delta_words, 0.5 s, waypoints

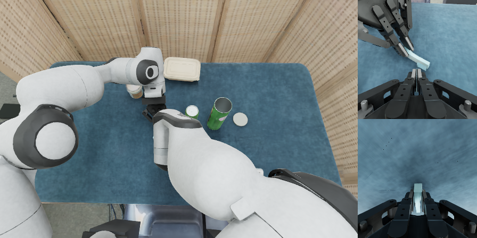R -56 827 209, -43 85 29, -56 0 -83, 12. L -89 809 287, 4 70 -71, -100 1 -6, 2. Camera 854, 0 93 37, 100 0 0

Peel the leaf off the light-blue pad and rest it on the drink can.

R right 0 open 28 L right 16 up 84 away 15 ccw 15 tipleft 1 close 2
